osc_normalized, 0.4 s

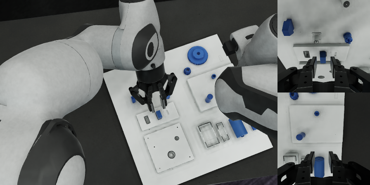R 411 -288 133, 0 0 -100, 18 -98 0, 26. L 429 -76 58, -52 -9 -85, 17 -99 0, 26. Camera 157 26 1007, 31 -6 -95, -18 -98 0

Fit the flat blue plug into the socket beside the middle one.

[0.000, 0.000, 0.000, 0.000, 0.000, 0.000, 0.39, 0.006, 0.220, 0.192, 0.019, -0.094, 0.005, 0.38]
